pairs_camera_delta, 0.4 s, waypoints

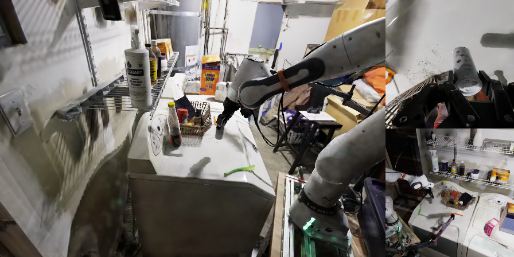R 139 -15 913, -26 71 66, -61 40 -68, 41. Camera 630, 6 -85 -53

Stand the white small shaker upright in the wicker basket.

position x=+6 y=-1 z=-9 rotation rx=-1.3 ry=-0.1 rz=-0.4 grip=-40
